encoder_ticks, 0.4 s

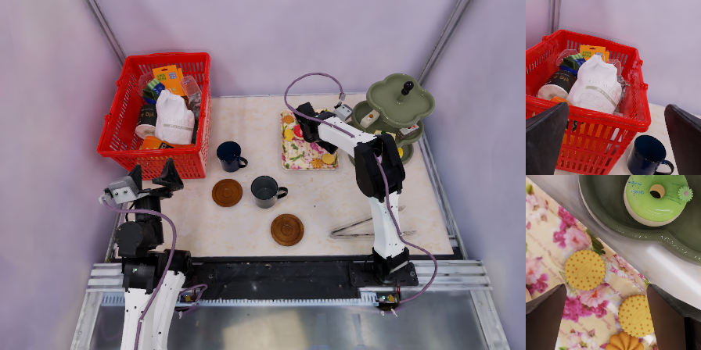R joints 26 125 98 -43 50 68, 473 -192 72, 51 -59 -62, -77 -64 -3, 73. L joints -6 5 27 -3 -14 -10, 206 323 345, 94 15 31, 7 -97 25, 86. Camera -170 27 954, 49 3 -87, 0 -100 -4
2342,3473,3160,1557,2616,2825,73,1985,2100,2358,2016,1892,1931,86

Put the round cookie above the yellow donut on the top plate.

2357,3660,3525,1214,2623,2989,72,1985,2100,2358,2016,1892,1931,86
